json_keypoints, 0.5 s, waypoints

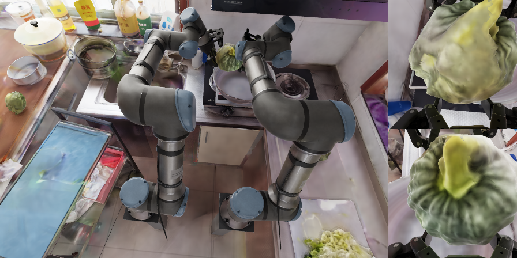R 693 -195 286, 21 42 -88, 98 -8 19, 88. L 701 -70 292, 20 -45 -87, -98 -8 -18, 68. Camera -188 -9 1055, 51 2 -86, 8 -100 2
{"right": {"points": [668.0, -245.9, 392.4, 640.1, -190.9, 276.2, 745.4, -200.1, 296.4]}, "left": {"points": [677.2, -15.6, 396.3, 657.8, -73.1, 283.7, 744.5, -66.4, 300.1]}}

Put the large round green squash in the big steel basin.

{"right": {"points": [670.6, -283.1, 394.0, 638.8, -228.5, 278.7, 744.7, -235.1, 296.6]}, "left": {"points": [676.8, -62.5, 398.9, 656.4, -121.5, 287.2, 743.3, -113.5, 302.2]}}
